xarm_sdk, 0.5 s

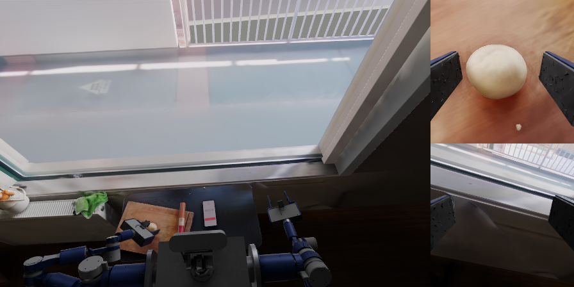R 384 -397 132, 92 0 -40, 11 -96 24, 86. L 286 298 47, 38 -33 -87, -65 -76 0, 70. Camera -107 -48 1383, 57 -2 -82, -6 -100 -2
right.set_servo_cartesian([383.8, -397.1, 131.9, 148.9, -62.0, 34.6])
right.set_gripper_position(850)
left.set_servo_cartesian([285.7, 298.5, 47.0, 179.8, -30.0, -40.1])
left.set_gripper_position(691)

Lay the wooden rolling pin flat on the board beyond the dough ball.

right.set_servo_cartesian([383.8, -397.2, 131.9, 148.8, -61.9, 34.7])
left.set_servo_cartesian([266.4, 279.6, 98.1, 179.1, -24.6, -28.6])
left.set_gripper_position(695)
